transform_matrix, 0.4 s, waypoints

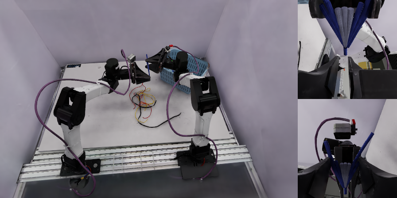R 463 -87 277, 40 91 9, 19 1 -98, 51. L 372 -80 255, 6 -100 -2, -17 -3 98, 20. Camera -186 -46 864, 57 -4 -82, -8 -100 -1
right matrix: 0.898 0.187 0.398 0.463 -0.407 0.015 0.913 -0.087 0.164 -0.982 0.089 0.277; gripper: 0.051
left matrix: 0.983 -0.171 0.063 0.372 0.059 -0.029 -0.998 -0.080 0.173 0.985 -0.018 0.255; gripper: 0.020

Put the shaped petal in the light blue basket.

right matrix: 0.907 0.211 0.365 0.461 -0.369 -0.020 0.929 -0.119 0.204 -0.977 0.060 0.275; gripper: 0.045
left matrix: 0.982 -0.177 0.071 0.372 0.068 -0.022 -0.997 -0.061 0.178 0.984 -0.010 0.257; gripper: 0.028
